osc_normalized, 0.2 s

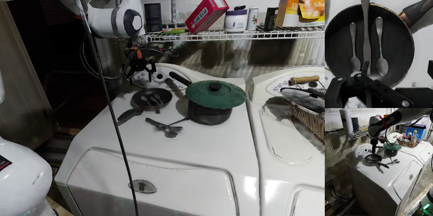R 603 128 124, 0 0 -100, -78 63 0, 88. Camera -18 -369 456, 73 46 -51, 50 -86 -6

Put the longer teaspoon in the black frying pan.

done
